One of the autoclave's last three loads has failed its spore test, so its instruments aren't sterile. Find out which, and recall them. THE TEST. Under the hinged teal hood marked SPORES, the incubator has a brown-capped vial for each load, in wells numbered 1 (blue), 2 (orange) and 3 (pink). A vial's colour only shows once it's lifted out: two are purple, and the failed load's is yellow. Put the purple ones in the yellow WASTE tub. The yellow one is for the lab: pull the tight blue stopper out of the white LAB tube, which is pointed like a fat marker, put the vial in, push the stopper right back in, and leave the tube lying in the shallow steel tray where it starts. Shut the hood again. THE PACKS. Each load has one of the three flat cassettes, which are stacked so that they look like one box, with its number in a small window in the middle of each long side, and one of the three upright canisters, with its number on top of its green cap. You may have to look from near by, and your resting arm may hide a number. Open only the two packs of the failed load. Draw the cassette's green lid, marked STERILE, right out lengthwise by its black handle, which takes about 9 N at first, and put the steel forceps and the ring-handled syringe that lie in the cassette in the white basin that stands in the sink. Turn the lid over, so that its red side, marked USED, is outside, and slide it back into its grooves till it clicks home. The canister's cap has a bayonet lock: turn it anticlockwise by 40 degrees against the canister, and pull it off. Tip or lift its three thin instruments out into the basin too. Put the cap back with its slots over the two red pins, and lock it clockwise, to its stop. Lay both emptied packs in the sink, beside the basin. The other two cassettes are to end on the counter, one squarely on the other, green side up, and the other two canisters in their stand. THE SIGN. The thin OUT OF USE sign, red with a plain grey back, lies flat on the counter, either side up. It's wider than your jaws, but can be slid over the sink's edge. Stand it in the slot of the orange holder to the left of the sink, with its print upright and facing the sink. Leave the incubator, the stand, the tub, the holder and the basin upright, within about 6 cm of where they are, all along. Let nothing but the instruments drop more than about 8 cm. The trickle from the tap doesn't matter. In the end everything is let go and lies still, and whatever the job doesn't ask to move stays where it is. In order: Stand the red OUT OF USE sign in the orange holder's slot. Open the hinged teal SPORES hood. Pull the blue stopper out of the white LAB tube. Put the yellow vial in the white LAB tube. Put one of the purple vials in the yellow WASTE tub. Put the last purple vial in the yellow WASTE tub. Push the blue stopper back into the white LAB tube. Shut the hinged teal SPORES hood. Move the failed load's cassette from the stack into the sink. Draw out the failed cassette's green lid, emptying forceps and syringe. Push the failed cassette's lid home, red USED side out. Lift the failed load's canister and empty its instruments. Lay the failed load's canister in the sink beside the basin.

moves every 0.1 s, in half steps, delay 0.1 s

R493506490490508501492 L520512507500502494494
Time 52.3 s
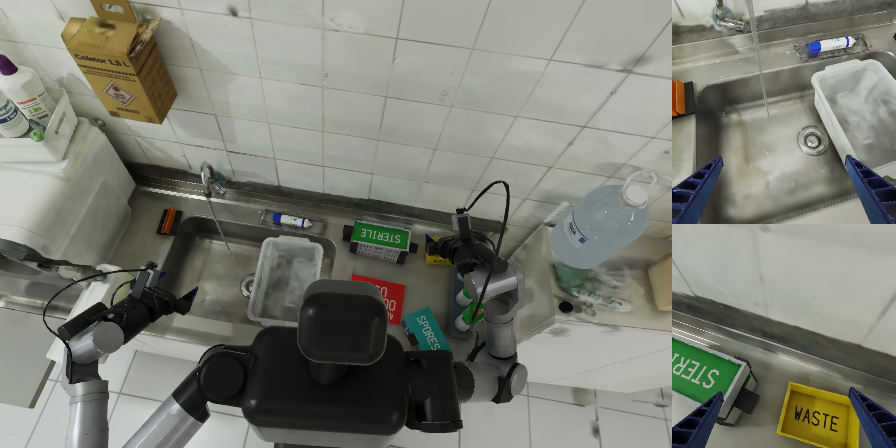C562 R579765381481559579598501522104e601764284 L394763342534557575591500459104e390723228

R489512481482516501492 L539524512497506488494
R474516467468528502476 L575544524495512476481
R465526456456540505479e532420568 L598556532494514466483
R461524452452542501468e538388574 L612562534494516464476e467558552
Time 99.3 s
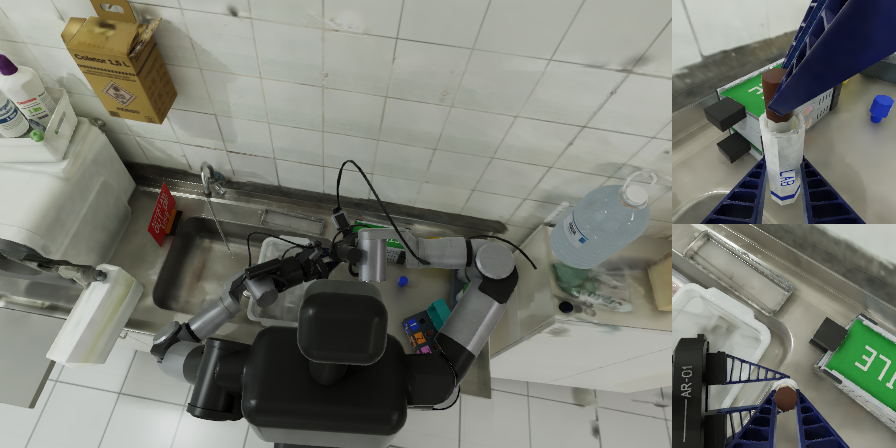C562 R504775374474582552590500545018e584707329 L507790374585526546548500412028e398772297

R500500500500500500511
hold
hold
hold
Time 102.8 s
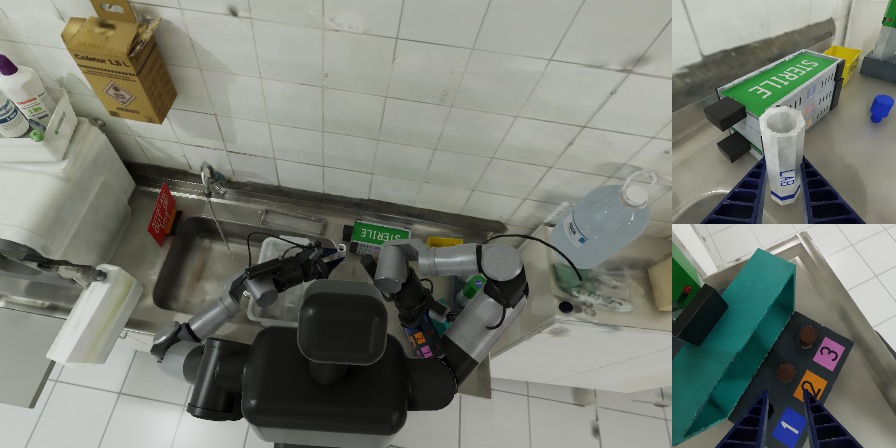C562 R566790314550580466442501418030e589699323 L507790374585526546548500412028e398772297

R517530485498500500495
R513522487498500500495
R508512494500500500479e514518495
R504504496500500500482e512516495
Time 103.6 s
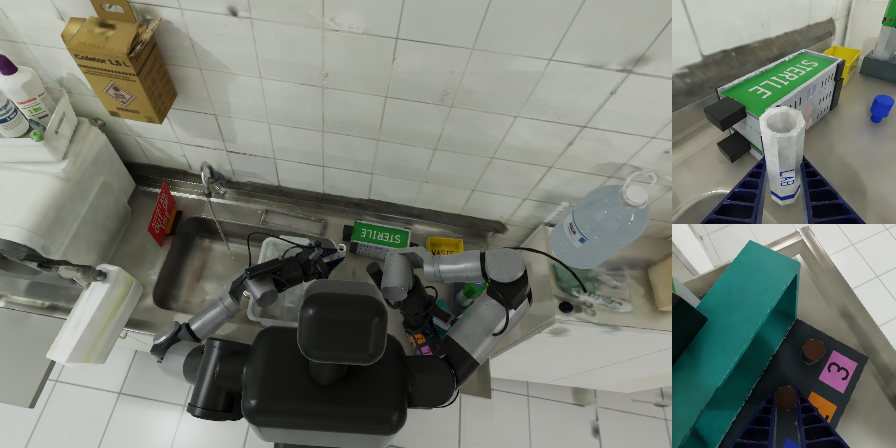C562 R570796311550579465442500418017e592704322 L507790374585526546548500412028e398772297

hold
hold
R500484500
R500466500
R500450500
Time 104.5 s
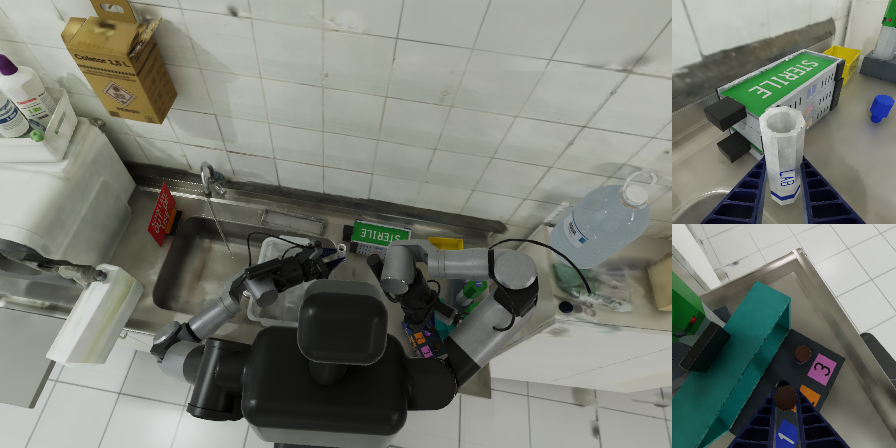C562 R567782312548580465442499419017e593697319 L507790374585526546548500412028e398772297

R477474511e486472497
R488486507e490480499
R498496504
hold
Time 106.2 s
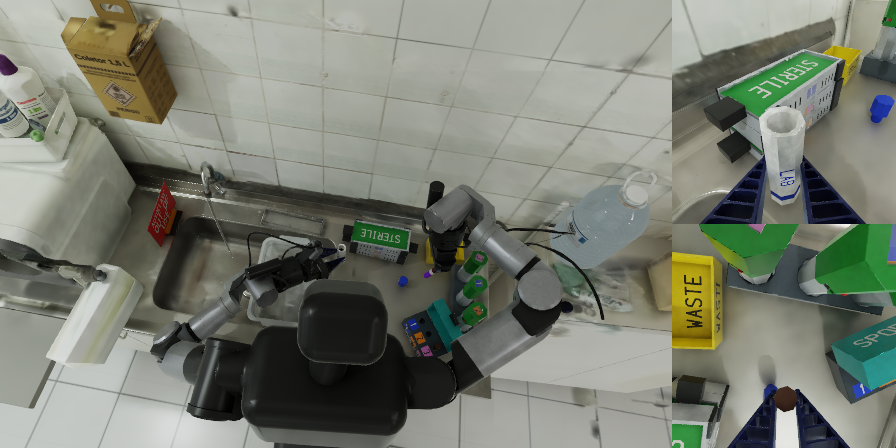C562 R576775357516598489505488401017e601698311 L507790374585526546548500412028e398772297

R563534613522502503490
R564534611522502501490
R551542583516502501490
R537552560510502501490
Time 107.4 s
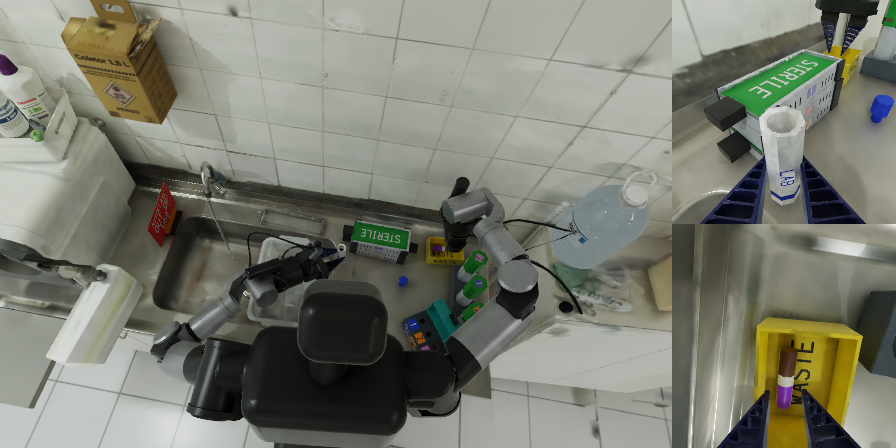C562 R592799385513599507505507400028e599712319 L507790374585526546548500412028e398772297

hold
hold
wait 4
R500478500
R500456500
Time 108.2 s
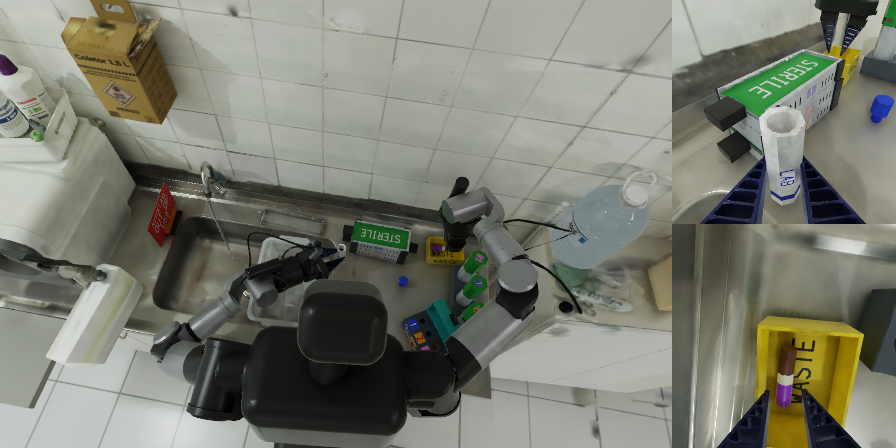C562 R591798385513599507504507400028e599711318 L507790374585526546548500412028e398772297

R484436473500504496500
R465432444498508492500
R443458417493508488500
R434484400493510486500
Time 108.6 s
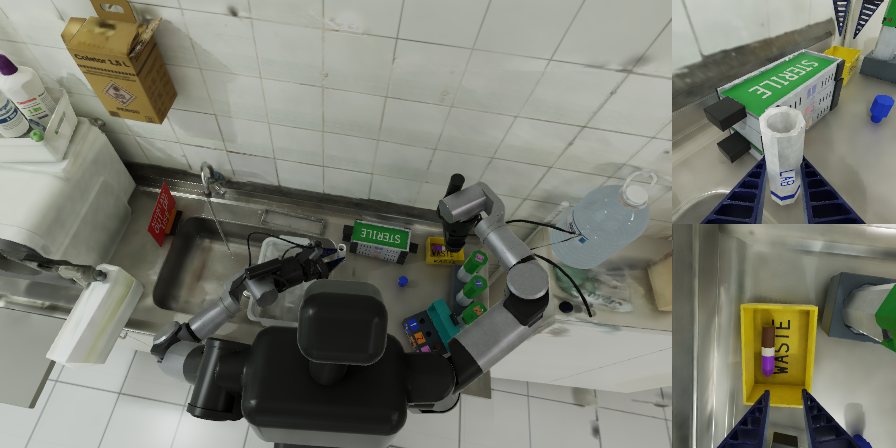C562 R586787377517598505498505400028e601705315 L507790374585526546548500412028e398772297

R431496388491510486500
R433496388491512486500e504496494
R434496390491512484500e494502506
R434496390493512484500
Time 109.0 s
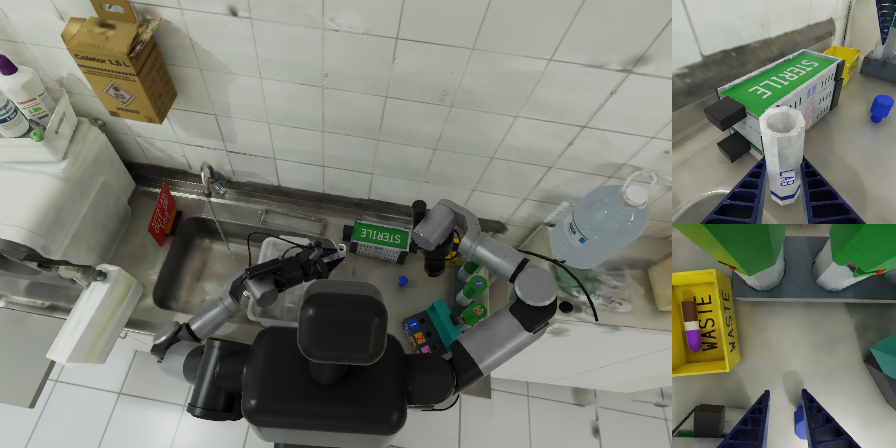C562 R572785355527596496486500401028e602702313 L507790374585526546548500412028e398772297

R443496383491516482500
R457498380489520479500
R487502377488530473500
R511504373486538467500
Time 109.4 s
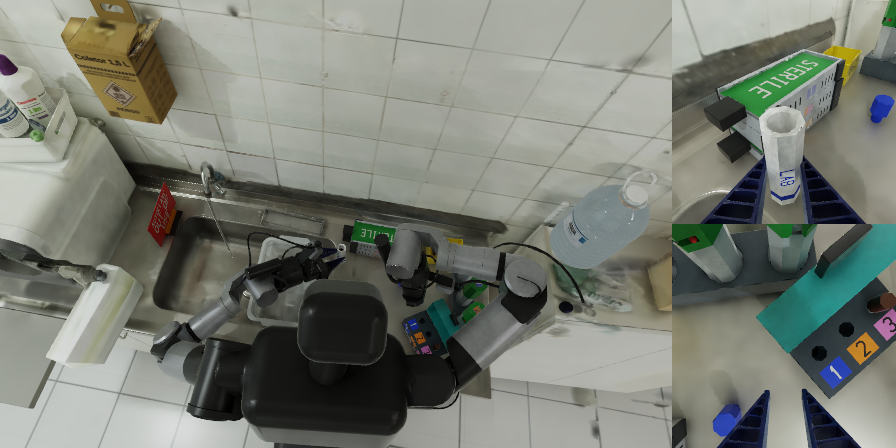C562 R562785330538591484468497405028e597702318 L507790374585526546548500412028e398772297

R530504390486536467500
R537504410488532471500e488492509
R528504436491524480500e492484502
R520502461495514488500
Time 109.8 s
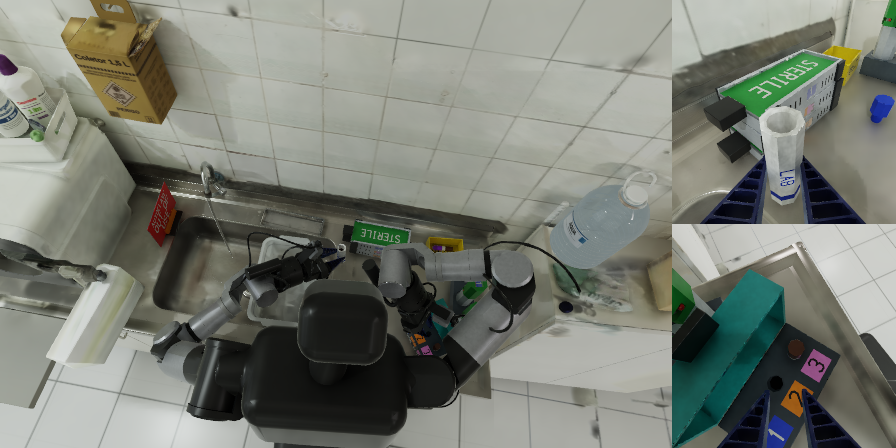C562 R567786309550579465443499418028e593702321 L507790374585526546548500412028e398772297

R511502481498506494500
R504500494
hold
hold
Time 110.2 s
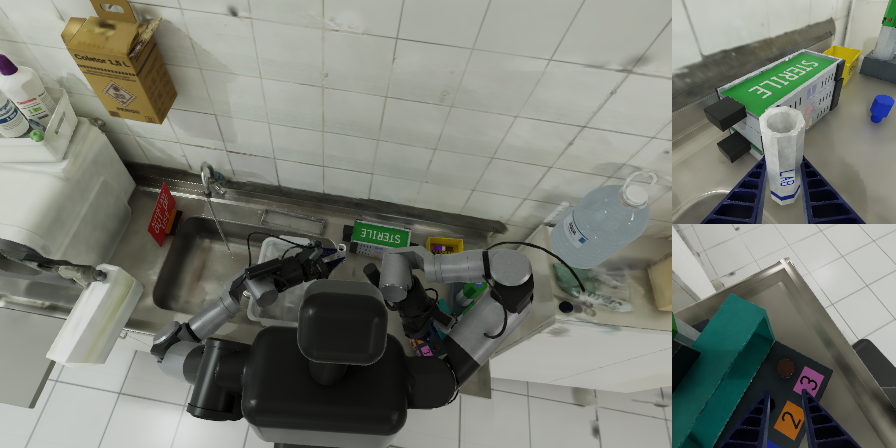C562 R568786306551577461440500420028e593701321 L507790374585526546548500412028e398772297

hold
R508516494
R513532489
R519538481
R521536481
R519528483
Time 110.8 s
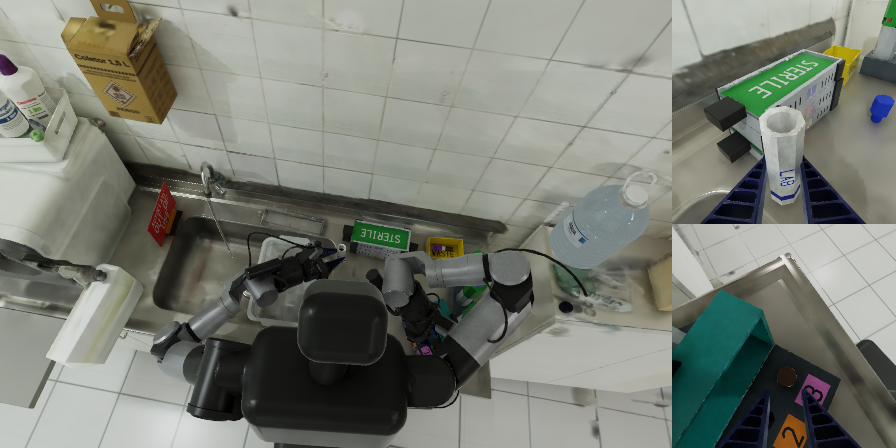C562 R571792304551577461440500420028e594704321 L507790374585526546548500412028e398772297

R515522485
R508512492500500500479
R504504494500500500479
R502500498500500500490
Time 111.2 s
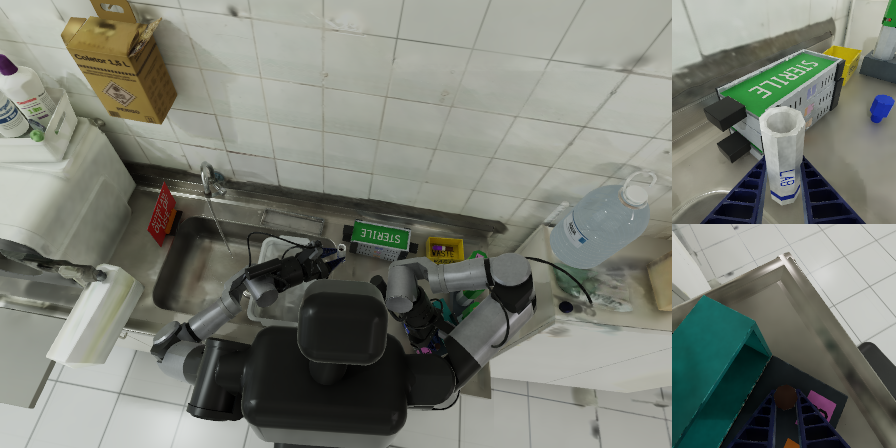C562 R574796302551576461440500420017e596706320 L507790374585526546548500412028e398772297

R502500498500500500491
R500500500500500500491
R500500500
R500484500
R500466500
R500450500
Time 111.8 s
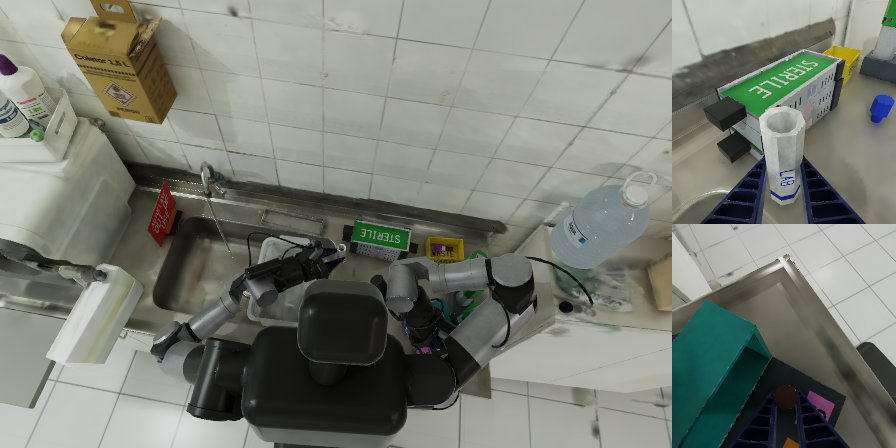C562 R574793301551576461439500421017e596705319 L507790374585526546548500412028e398772297

R500442500
R481442511
R461446524
R463462526e465462514
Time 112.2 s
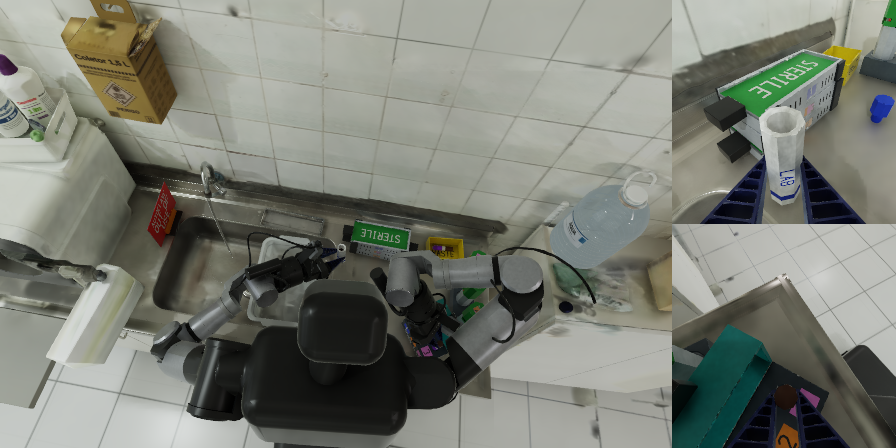C562 R571782302551576460439499420017e596699317 L507790374585526546548500412028e398772297

R475476519e471466510
R489488511
R494496504
R498500502
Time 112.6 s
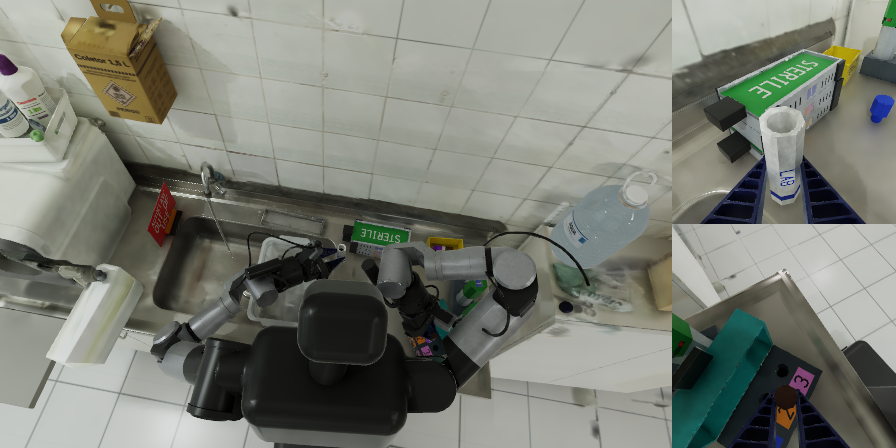C562 R567778305551576461440500420017e591694319 L507790374585526546548500412028e398772297

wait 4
R497500514499492510490
R493500526499484522490
R491502545500476534490
R487502555498468542490
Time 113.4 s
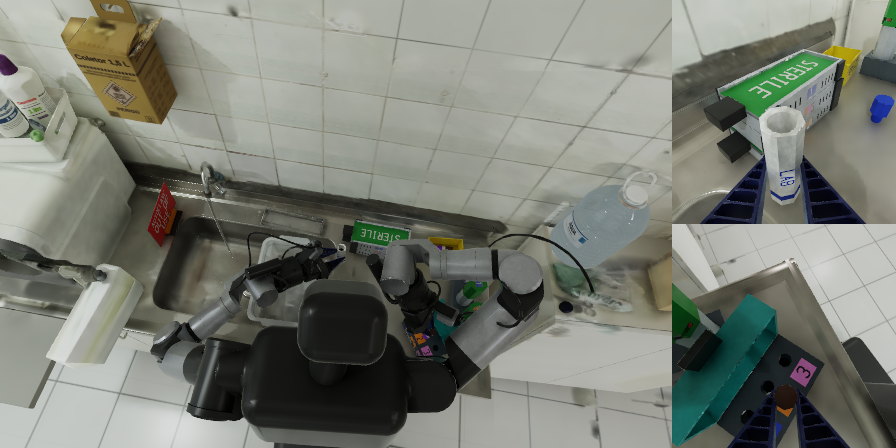C562 R566778309546582465448492415017e594694316 L507790374585526546548500412028e398772297

R485500559499466544490
R487500561499466546490
R490500563501468546490
R490500563501470544490
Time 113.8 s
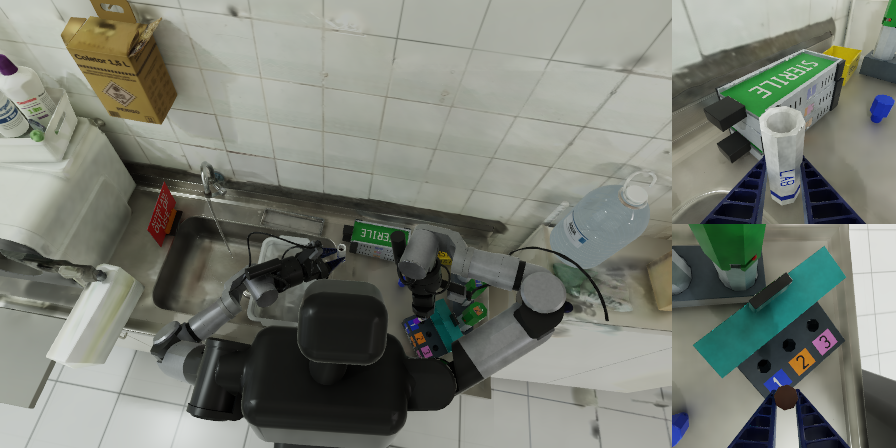C562 R563778321525593473480478405017e602695308 L507790374585526546548500412028e398772297

R507504584504470538490
R524506605508474534490
R547510616515486517490
R559512617518496503490
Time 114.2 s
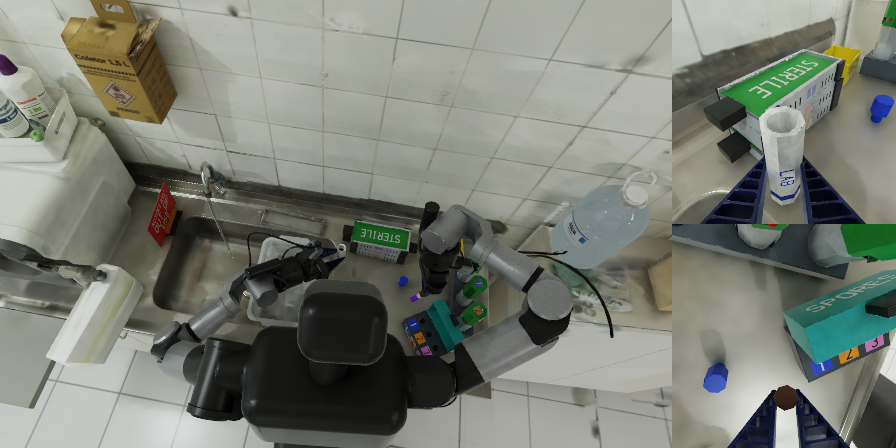C562 R566779340505598480508480402017e605698305 L507790374585526546548500412028e398772297

R567512614522500493490
R574514612523504489490
R576514608521506487490
R576514608521508487490
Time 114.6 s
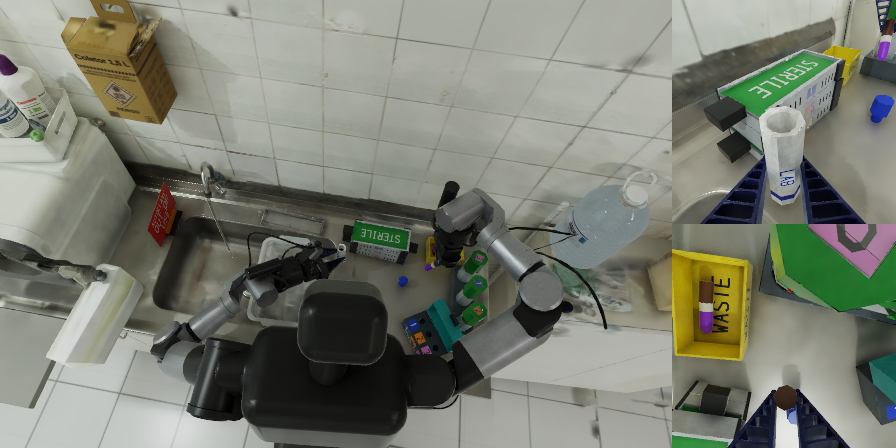C562 R580782364511599497509496400017e603701310 L507790374585526546548500412028e398772297

R559526585517506489490e491530525
R545540560514506491490e495536518
R518560527506502498490
R504572506
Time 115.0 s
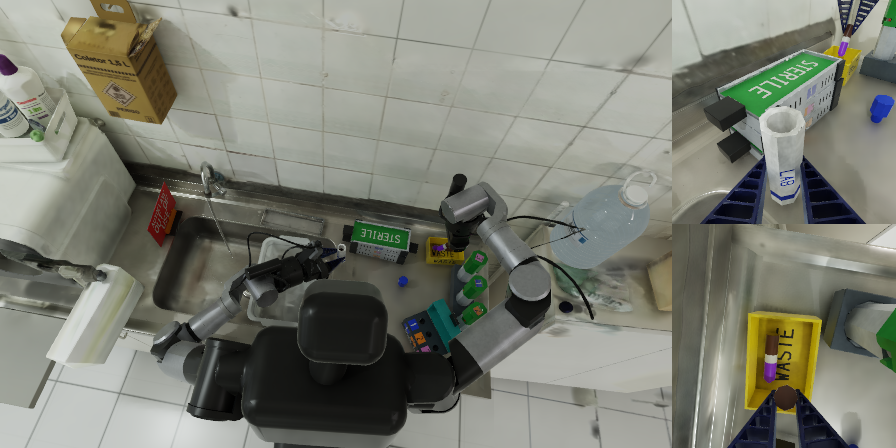C562 R591788380518598508505507400017e601706314 L507790374585526546548500412028e398772297

R502560496
R504542496
R502520500500502500514
R502508498500502500512
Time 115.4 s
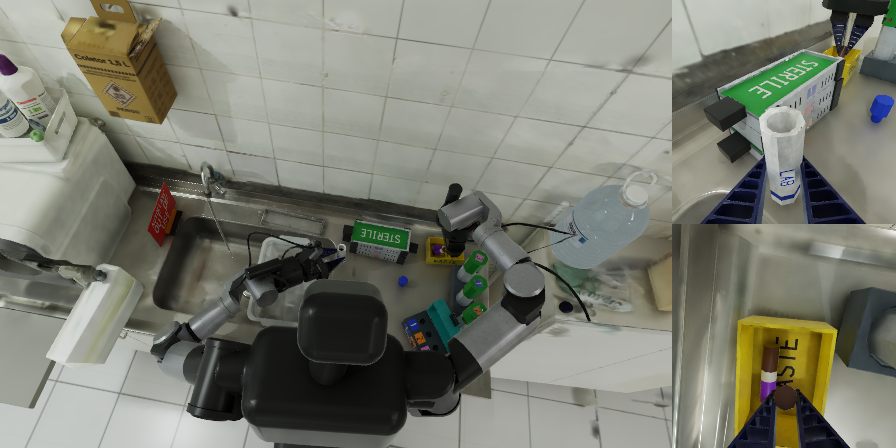C562 R591798381518598508505507400018e601710316 L507790374585526546548500412028e398772297

R500504498500500500508
hold
hold
hold
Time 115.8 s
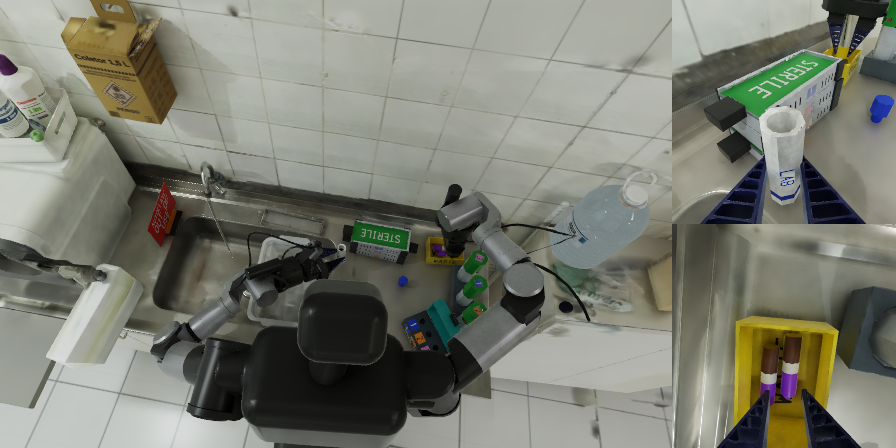C562 R591799381518598508505507400028e601710316 L507790374585526546548500412028e398772297

hold
hold
hold
hold
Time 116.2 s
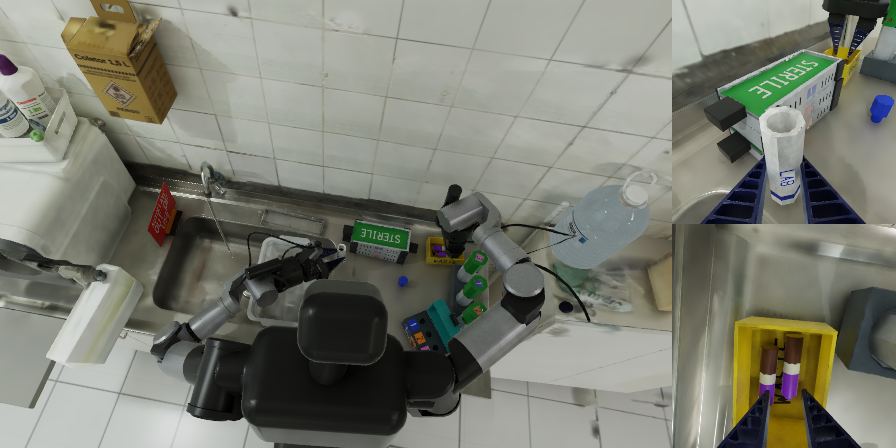C562 R591799381518598508505507400028e601710316 L507790374585526546548500412028e398772297

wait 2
R500476500
R500454500
R467444482504494494500
R435450458507488488500
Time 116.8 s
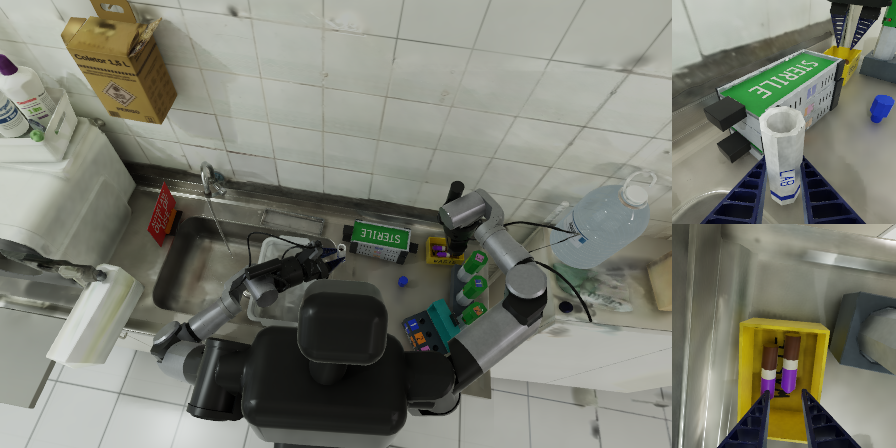C562 R591793379519598508504507400028e601708315 L507790374585526546548500412028e398772297

R406484437509480481509
R400516426511478477509
R391528418506472470505
R391524420504468464500e434528576
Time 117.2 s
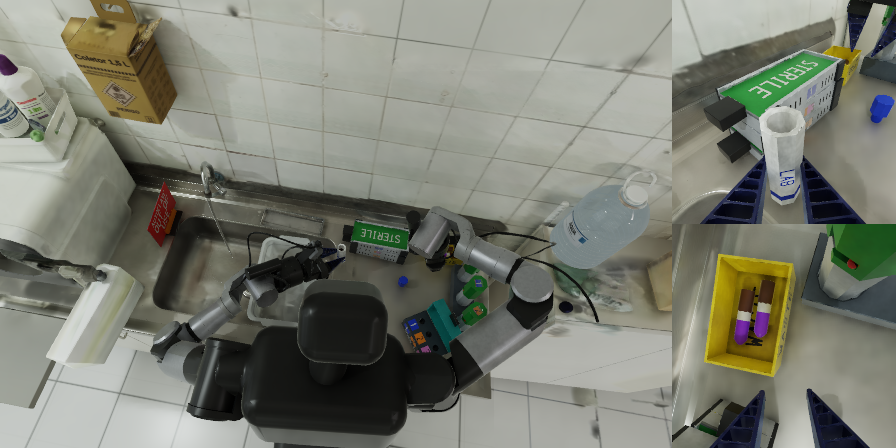C562 R573792367533593518516513402036e600704315 L507790374585526546548500412028e398772297

R410514441498466460506e405530590
R430508460492468458506
R457498482496478466507
R475498491497486480500
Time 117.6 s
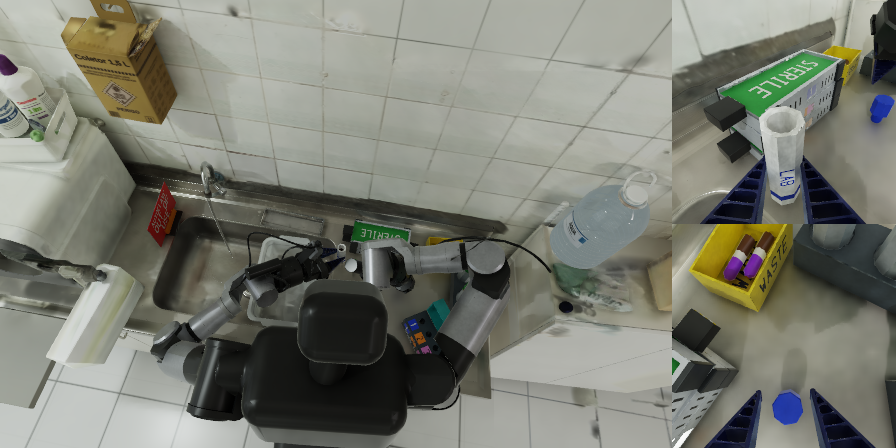C562 R557794356553581526540504408042e582709330 L507790374585526546548500412028e398772297

R492498496497494490500e465480512
Re480476503
R502496504
hold
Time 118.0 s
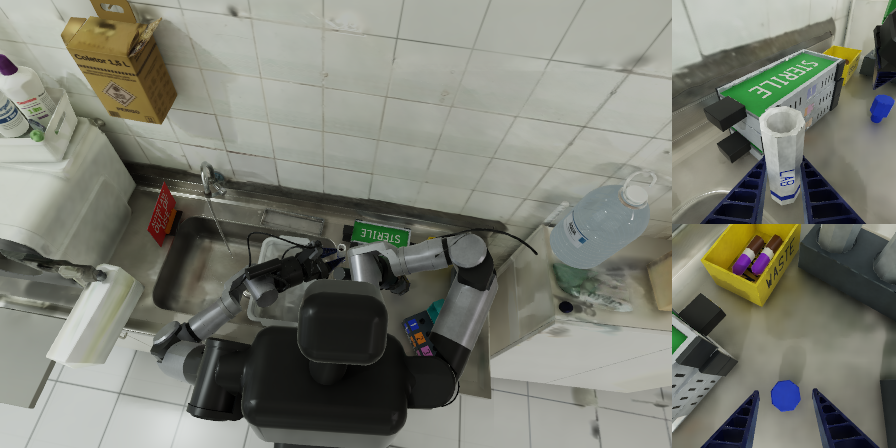C562 R555794355557578527544500410045e575707334 L507790374585526546548500412028e398772297

hold
hold
R498514500
R498528500500496500500
R500542500500494500495
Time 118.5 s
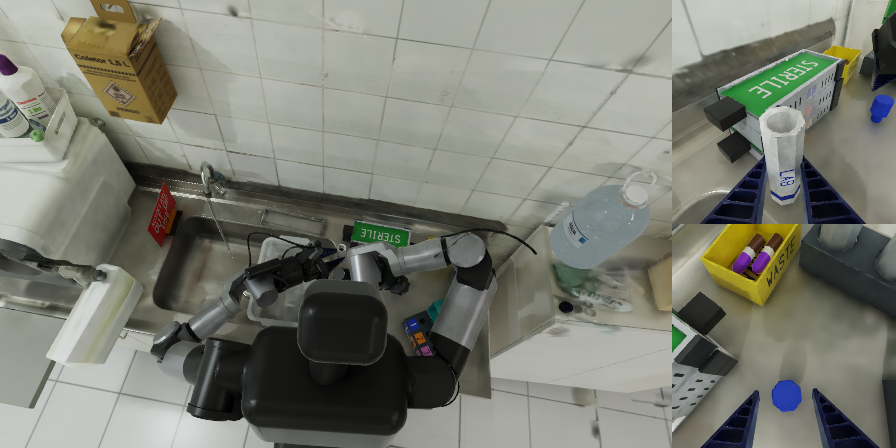C562 R555796355557578528544500410045e574708334 L507790374585526546548500412028e398772297

R502548498500494500495e488512507
R502538496498496500495e488508505
R502524502500496498500
R500514502500498500474
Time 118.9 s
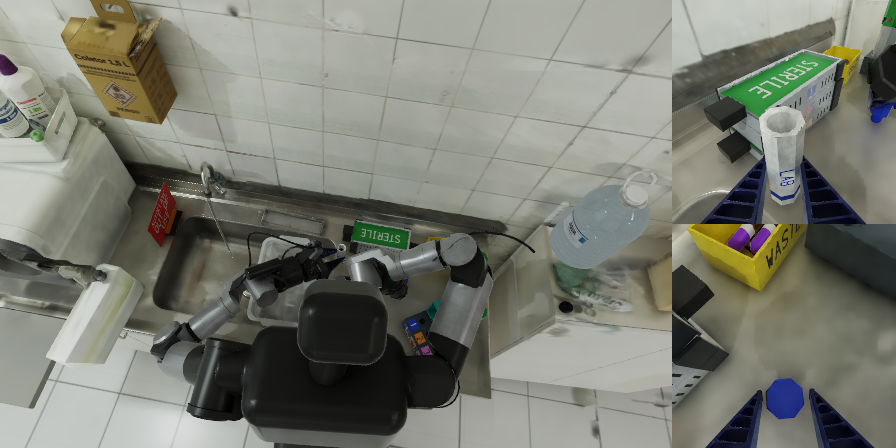C562 R555804355555578530548500412040e573711335 L507790374585526546548500412028e398772297

R500506498500500500475
R500500500500500500486
R502500500500500500488
R502500500500500500488
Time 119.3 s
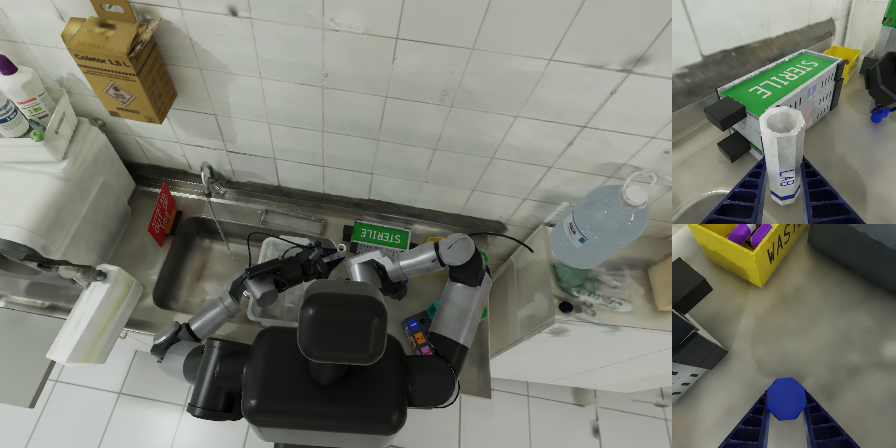C562 R555805355555578530548500412027e572711335 L507790374585526546548500412028e398772297

R502500500500500500488
R500500500
hold
R500478500
R500456500
R469438514496474502490
R437432524488448505490
R414440531486432509490
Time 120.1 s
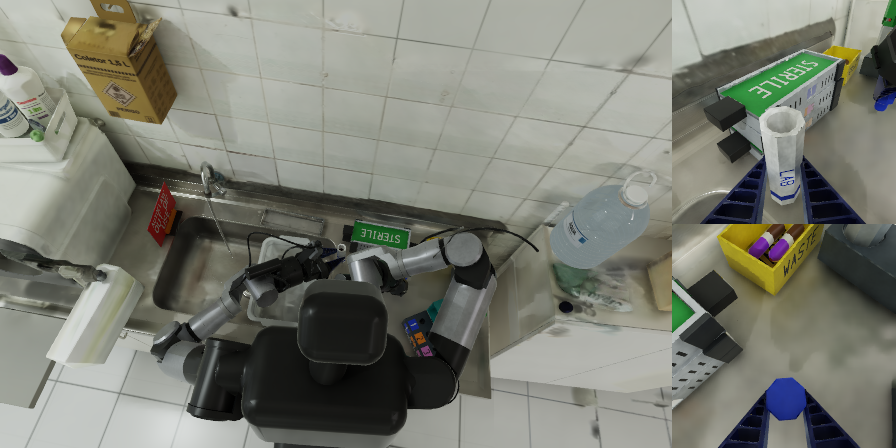C562 R551796356551579534559496420027e574705334 L507790374585526546548500412028e398772297

R404452538484424509490
R404454536490420509490
R406448537496422508490
R410442535504420508490
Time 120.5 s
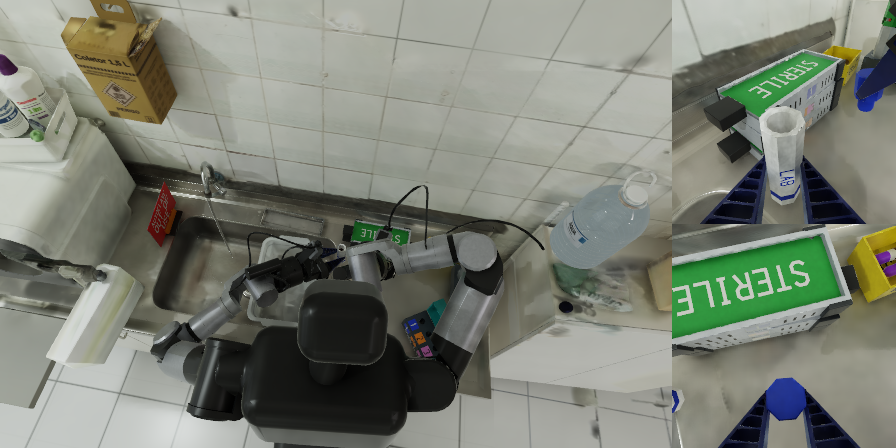C562 R532786364522585547594494466027e576698330 L507790374585526546548500412028e398772297

R412436535511422509490e543500478
R422438531515426509490e547508477
R425442528515432511490
R441458521510448507490
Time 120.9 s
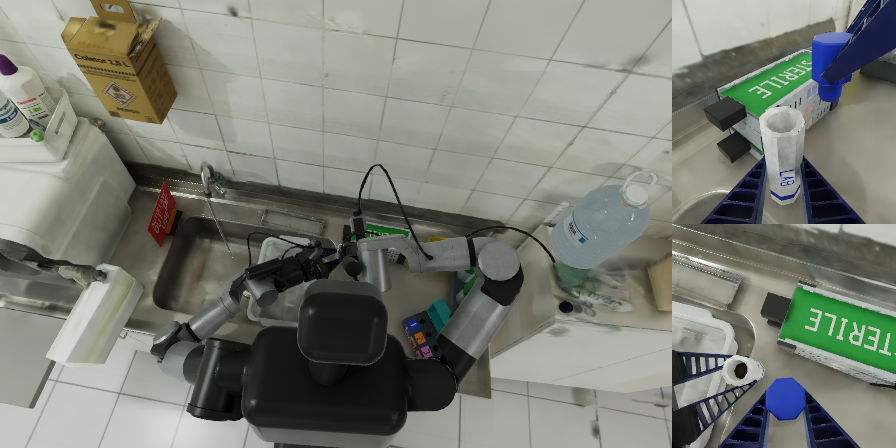C562 R514773371487581557597500523027e584696326 L507790374585526546548500412028e398772297

R453472519508464506490
R465492512504484504490
R472506508
R484508503
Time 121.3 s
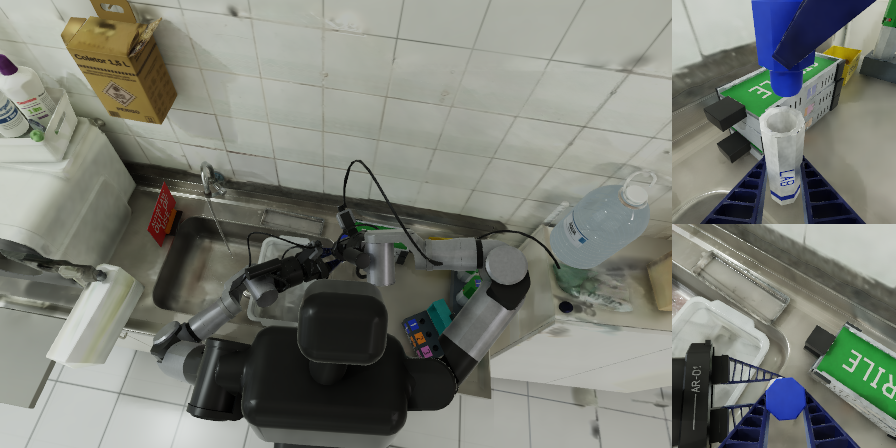C562 R505769374472578556590501544027e586697325 L507790374585526546548500412028e398772297

R496502502e498512506
Re502510502
hold
hold
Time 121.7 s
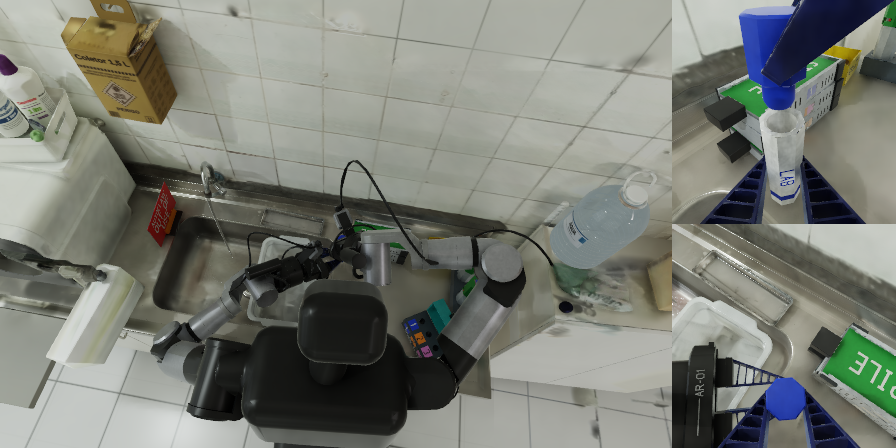C562 R504770374472578556590501544027e585698326 L507790374585526546548500412028e398772297

hold
R498502498500490500490
R498506498500482500490
R502510498498478500490
R502514496498472500490
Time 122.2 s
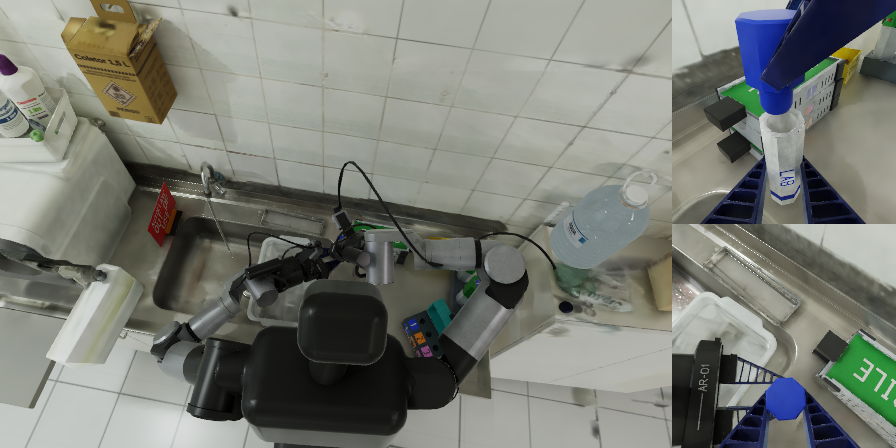C562 R503770374466578553585501553027e587699325 L507790374585526546548500412028e398772297

R504510500500480502490
R504508500500488502490
R502504498500494500490
R504504500
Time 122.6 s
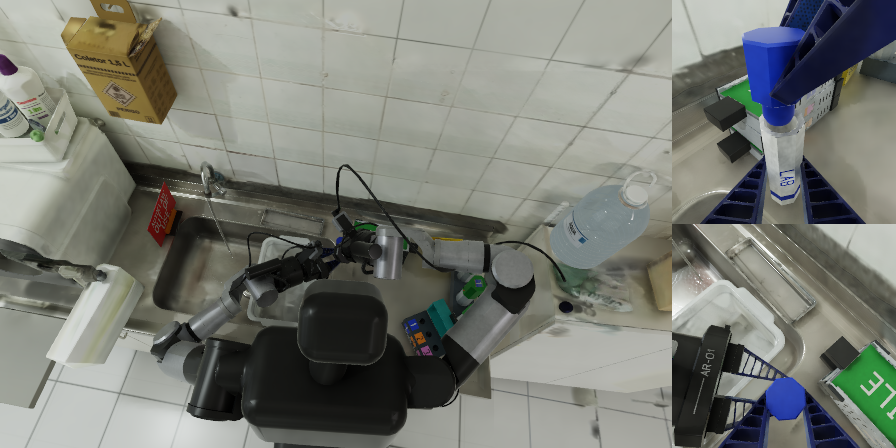C562 R502772373459577548577501564027e591701323 L507790374585526546548500412028e398772297

hold
hold
R504508500
R506514500
R504518498
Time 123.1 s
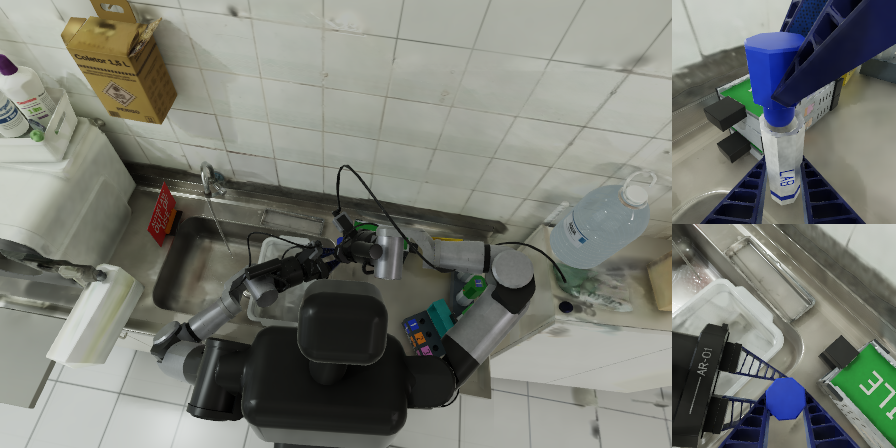C562 R503773374459577548577501564027e591701323 L507790374585526546548500412028e398772297

R502520498
R500524496
R502528496
R502530496 L504494498
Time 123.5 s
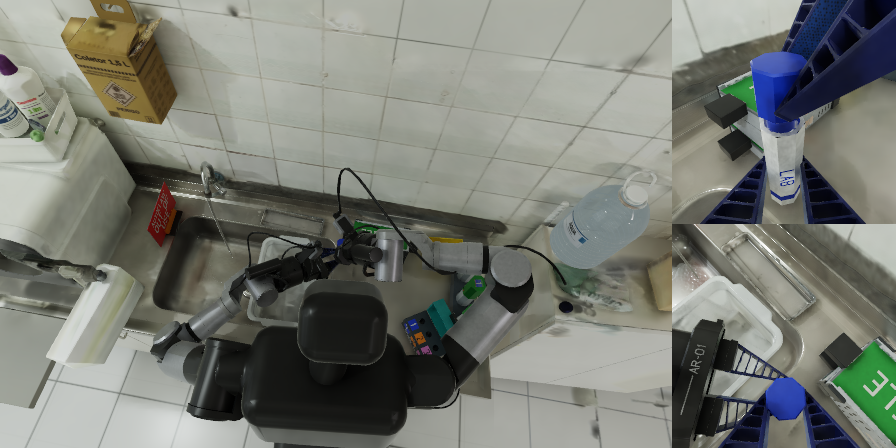C562 R503776374458577549577501564027e591703323 L506791374584527547548500413028e398772297

R504532496 L506490498
R506532496 L508486498
R504526496 L504488498
R506522494 L506486498
